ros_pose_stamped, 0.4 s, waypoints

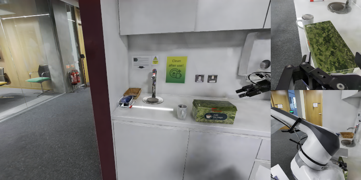R 368 -399 220, 78 36 -51, 43 -91 1, 87. Camera 143 636 535, 75 -58 -31, -62 -78 -2
pose: {position: {x: 0.3683, y: -0.3995, z: 0.2198}, orientation: {x: -0.846, y: -0.191, z: -0.486, w: 0.105}}
gripper: {position: 0.0873}

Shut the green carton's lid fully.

pose: {position: {x: 0.3714, y: -0.4024, z: 0.2290}, orientation: {x: -0.846, y: -0.187, z: -0.487, w: 0.106}}
gripper: {position: 0.0876}
